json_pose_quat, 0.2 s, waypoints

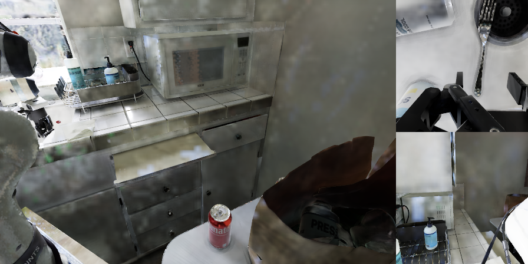R 376 647 94, 5 -5 -100, 70 71 -1, 58. Camera 1 -410 576, 76 42 -50, 47 -88 -3
{"arm": {"position": [0.376, 0.647, 0.094], "rotation": [0.031, 0.379, 0.925, -0.015], "gripper": 0.058}}

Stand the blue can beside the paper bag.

{"arm": {"position": [0.355, 0.601, 0.164], "rotation": [0.071, 0.381, 0.921, -0.034], "gripper": 0.088}}
